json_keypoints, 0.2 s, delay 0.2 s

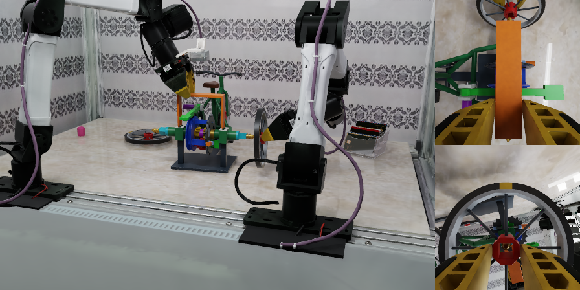R 301 -176 95, -16 86 -49, -97 -5 22, 29. L 285 26 196, 5 -50 -87, -100 -10 -1, 26. Camera -865 -412 398, 92 29 -27, 30 -95 1
{"right": {"points": [319.8, -279.5, 153.9, 324.9, -175.2, 89.9, 277.4, -177.7, 100.8]}, "left": {"points": [278.5, 85.6, 300.3, 262.4, 23.8, 196.2, 307.8, 28.2, 196.5]}}

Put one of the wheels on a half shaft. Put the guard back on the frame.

{"right": {"points": [319.8, -279.6, 154.0, 311.0, -176.0, 93.3, 291.5, -177.0, 97.8]}, "left": {"points": [278.1, 85.6, 289.7, 273.6, 25.6, 185.5, 293.5, 27.4, 185.4]}}
